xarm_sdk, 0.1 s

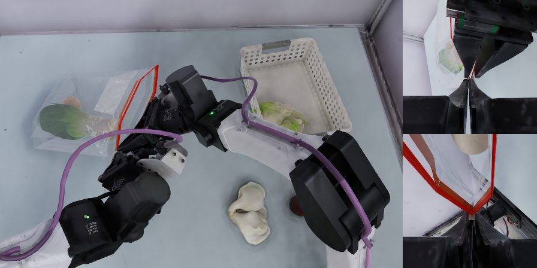R 300 120 156, 1 89 -46, -30 -43 -85, 9. L 273 124 170, 93 5 -37, -26 -62 -74, 0. Camera -8 -25 809, 45 -2 -89, -4 -100 0
right.set_servo_cartesian([299.8, 119.9, 156.0, -118.3, 15.2, -8.8])
right.set_gripper_position(90)
left.set_servo_cartesian([273.4, 124.5, 169.6, -116.1, -34.1, -71.8])
left.set_gripper_position(0)

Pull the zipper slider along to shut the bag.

right.set_servo_cartesian([299.4, 119.7, 154.1, -118.2, 15.4, -9.2])
right.set_gripper_position(0)
left.set_servo_cartesian([266.6, 124.7, 170.0, -117.0, -33.4, -71.6])
left.set_gripper_position(158)
